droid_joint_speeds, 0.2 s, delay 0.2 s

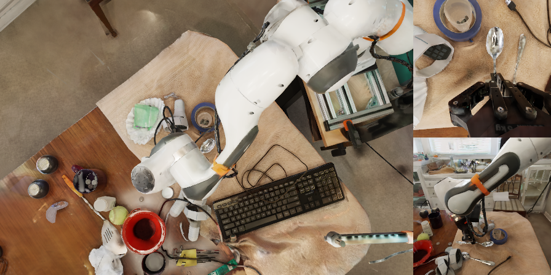R joints 17 48 6 -79 -4 108 -4, 595 235 60, -31 -9 -95, -44 89 6, 10. Camera 555 292 1152, -3 -11 -99, -97 26 0

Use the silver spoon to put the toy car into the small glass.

[0.00, 0.09, 0.00, 0.08, 0.00, -0.04, -0.02, 1.00]
